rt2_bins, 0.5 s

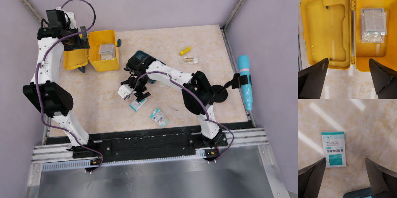R 269 61 67, -35 52 -78, 76 64 9, 85. L 520 329 192, 62 2 -78, 4 -100 0, 84. Camera -36 -3 840, 34 -1 -94, -8 -100 -2

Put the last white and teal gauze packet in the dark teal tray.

0 128 128 128 128 128 128 19 128 128 128 128 128 128 22
